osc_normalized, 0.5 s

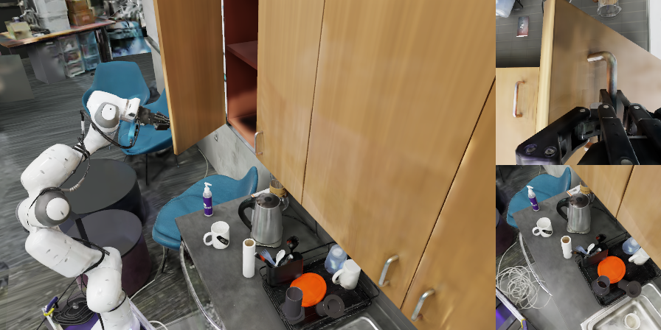R 516 203 606, 72 -53 -45, 58 81 -3, 11. Camera -252 -939 1341, 60 56 -57, 68 -73 0

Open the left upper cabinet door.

[0.002, 0.050, -0.001, 0.003, 0.002, -0.021, 0.36]
